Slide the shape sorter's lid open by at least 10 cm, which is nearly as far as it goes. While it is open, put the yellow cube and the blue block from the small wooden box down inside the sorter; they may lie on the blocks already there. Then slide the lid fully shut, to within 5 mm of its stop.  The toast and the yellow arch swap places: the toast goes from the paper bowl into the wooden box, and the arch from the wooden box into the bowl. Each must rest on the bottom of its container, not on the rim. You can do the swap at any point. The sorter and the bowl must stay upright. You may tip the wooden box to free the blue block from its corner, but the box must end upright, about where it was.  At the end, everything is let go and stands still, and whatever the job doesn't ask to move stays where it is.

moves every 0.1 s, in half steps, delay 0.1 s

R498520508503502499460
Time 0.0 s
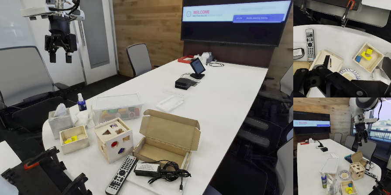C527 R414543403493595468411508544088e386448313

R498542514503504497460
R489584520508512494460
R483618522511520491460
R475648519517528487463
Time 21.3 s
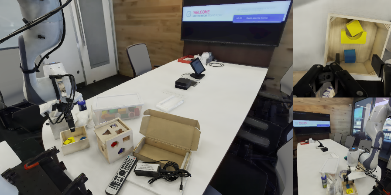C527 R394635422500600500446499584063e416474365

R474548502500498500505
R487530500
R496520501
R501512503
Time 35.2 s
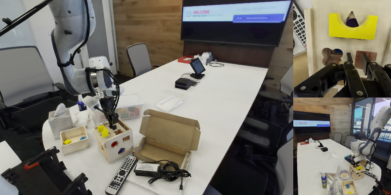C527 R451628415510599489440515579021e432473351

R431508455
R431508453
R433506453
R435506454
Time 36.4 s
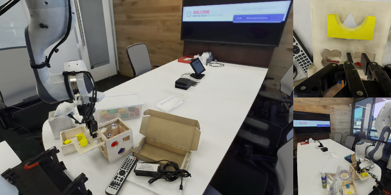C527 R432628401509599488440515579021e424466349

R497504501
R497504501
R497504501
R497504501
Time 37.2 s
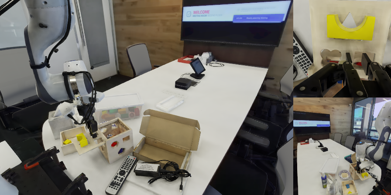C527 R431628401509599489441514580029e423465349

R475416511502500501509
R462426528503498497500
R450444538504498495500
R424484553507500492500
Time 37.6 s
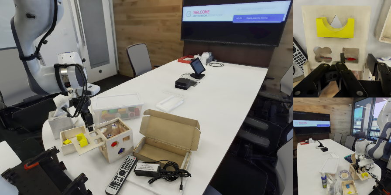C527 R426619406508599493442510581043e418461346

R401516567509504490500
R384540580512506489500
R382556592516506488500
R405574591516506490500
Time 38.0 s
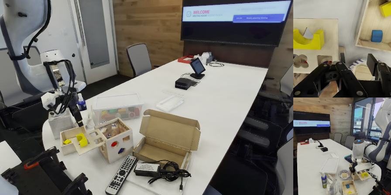C527 R411619414514599499443509582043e412461350

R428590586514506494500
R464596572512506495500
R489600560509506499500e490586596
R504586539504504499500
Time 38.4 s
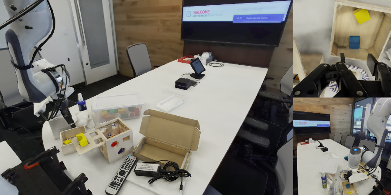C527 R398629423519598507445505584043e407469363

R509568524
R507544519
R505524518
R504512520
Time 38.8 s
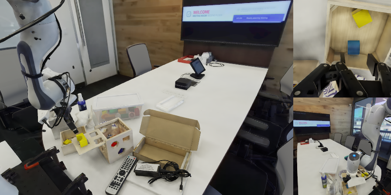C527 R399638424519598507446505584043e406476371

R502508520
R503506518
R502508513
R499508508
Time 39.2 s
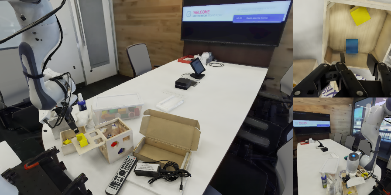C527 R399639426519598508446504584043e406477371

R499506504
hold
hold
hold
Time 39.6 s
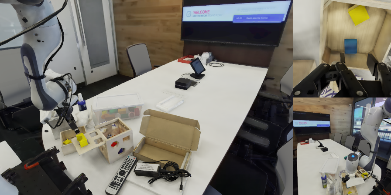C527 R399640427519598508446504584043e407478372

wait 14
R508520502
R513544506
R520572511
R523596514
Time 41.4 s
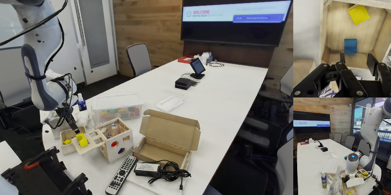C527 R400641427519598508446504584043e407479373

R517600514
R512596514
R507580511
R506566508
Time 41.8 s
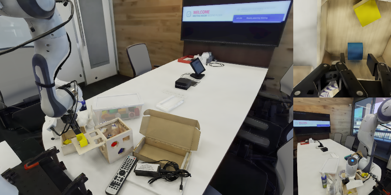C527 R403651427520598507446504584043e408487378

R504548508
R502532507
R502524507
R502518507
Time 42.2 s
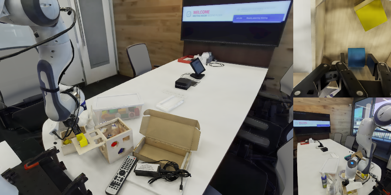C527 R403656427519598507446504584043e408492381

R503518505
R501518503
R501516503
R500512500
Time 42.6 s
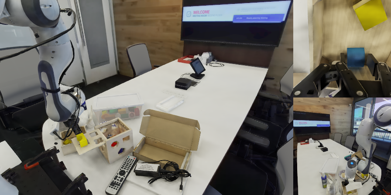C527 R403657428519598508446504584043e408493381

R499508502
hold
hold
hold
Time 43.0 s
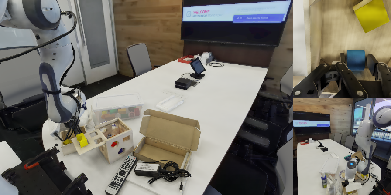C527 R403659428519598508446504584043e408494382

R501496498
R501496498
R501496498
R501496498
R501496498
R501496498
R501496498
R501496498
R501496498
R501496498
R501496498
R501496498
R501496498
R501498496
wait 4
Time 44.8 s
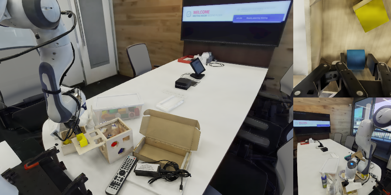C527 R403658428519598508446504584043e408494382

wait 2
R499500502503500499460
R499500502503500499460
R499498502500502500461
R499498502500502500471
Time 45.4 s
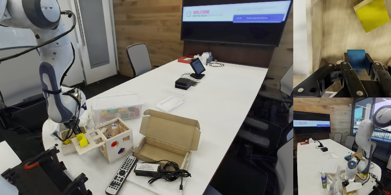C527 R403658428519598508446503584030e408494382

R497486497500500500471
R493474489500500500471
R490452486
R486434485
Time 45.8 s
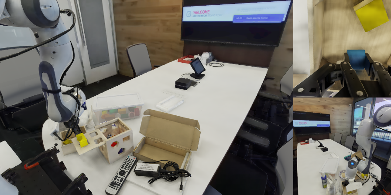C527 R403657428519598509446503584030e408492381

R491398482
R494368479
R521346469498492499490
R547338458496486499490
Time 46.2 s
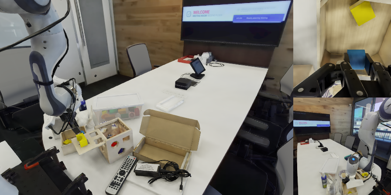C527 R401644427518598510447501585030e406482375

R592352448495474496490
R622372441495464496490
R646404440495456496490
R653430444496452501490
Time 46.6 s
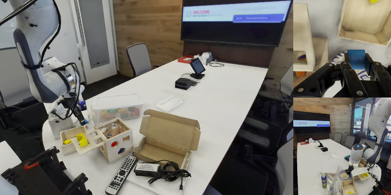C527 R414623423519598512438502578030e410466359

R648452451497452501490
R644466458497452501490
R622478466497458501490
R605486473497464501490
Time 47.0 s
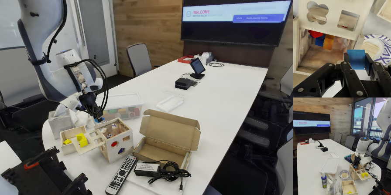C527 R438615416516598515423503563030e417461346

R576508487499472502490
R553526498499478502490
R527540502499482502490
R513546506499486502490
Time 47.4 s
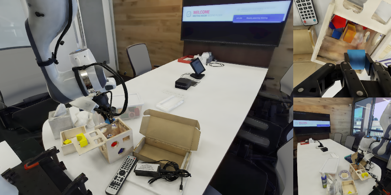C527 R450615411515598516416504554030e423461342

R510540509499488502490
R508530513499494502490
R507518517
R508512520
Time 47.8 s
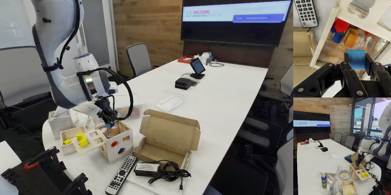C527 R451619410513598516414503551030e426464344

R507510517
R507510517
R506510514
R503510509
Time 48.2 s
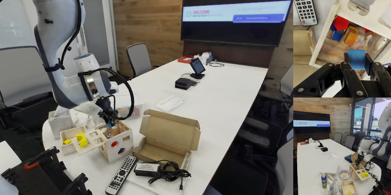C527 R451619411513598516414503550030e426464345

R501506504
hold
hold
hold
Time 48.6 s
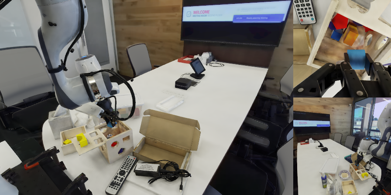C527 R451620413512598517413503550030e427466346

R501496496
R501498496
R501498496
R503498497
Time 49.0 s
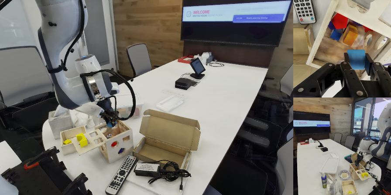C527 R451620413512598517413503549030e427466346

R503496497
R503496497
R503496497
R503496497
R503498497
R501498498
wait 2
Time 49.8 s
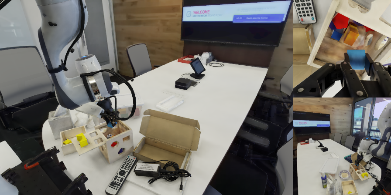C527 R452620413513598517413503549030e427466346

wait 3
R502524501500508500490
R503550503500518500490
R504574506500520500490
R501596515502516501490
R498594520501510503490
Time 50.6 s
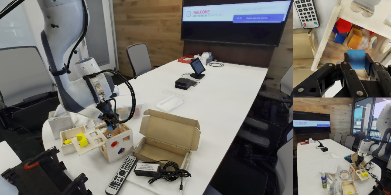C527 R452624411515598515416504554030e427468350

R500586521501506503490
R499572516
R501560511
R501542509503504505490
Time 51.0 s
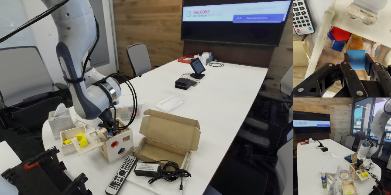C527 R452634411516598515417505555030e427475359

R499530510503504505490
R497522510503504505490
R495518509503504505490
R496516507501504504490
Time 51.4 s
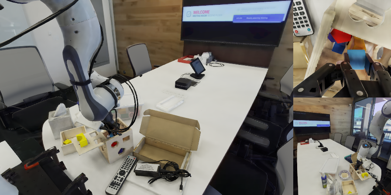C527 R453636412516598515417505555030e429478361

R496518507501504504490
R494516504
R494512504
R497508503
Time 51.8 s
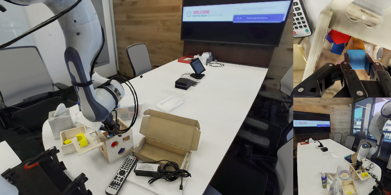C527 R452638412515598515418504557030e429479362

hold
hold
hold
hold
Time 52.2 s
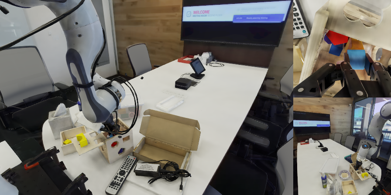C527 R452639413514598515418503557030e430480363

hold
hold
hold
hold
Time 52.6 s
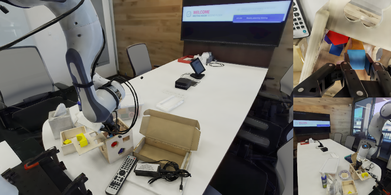C527 R452639413514598515418503557030e429480363

hold
hold
R500498500500500500514
R500498500500500500509
R500496500500500500509
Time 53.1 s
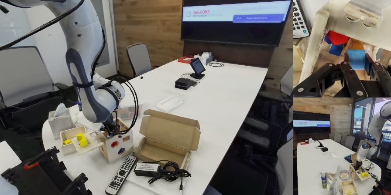C527 R452639412514598515418503557033e429480363

hold
R496480494
R493464489
R489440490
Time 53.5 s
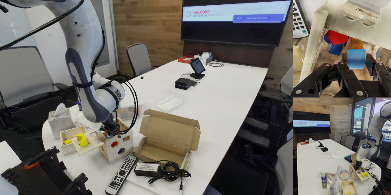C527 R452638413514598515419503558038e428480363

R489436488
R485412487496496499500e484416413
R464394488492494504500e491404379
R448380485487492506500
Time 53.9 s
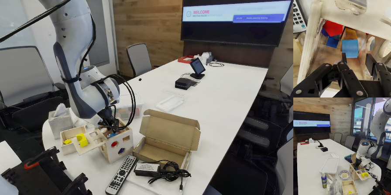C527 R450630416513598517419501559038e425474359

R419390484482490511500
R395408485477488514500
R368450491472486516500
R350484502470486520500
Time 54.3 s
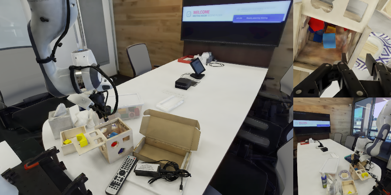C527 R438616420506599512419498558038e423463346

R343512512469486524500
R344526521471488526500
R352548528472488527500
R355566533472488527500
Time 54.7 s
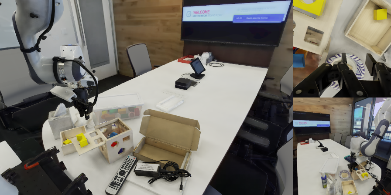C527 R414616422495600499417497555038e421463348

R376588527475490526500
R395602521477494524500
R427602510481498519500e529596585
R455598504483498513500e523586573
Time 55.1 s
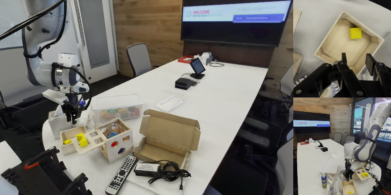C527 R395627424484598489415492551038e425473359

R476574496487498508500
R487552496492498506500
R494528498
R501512503
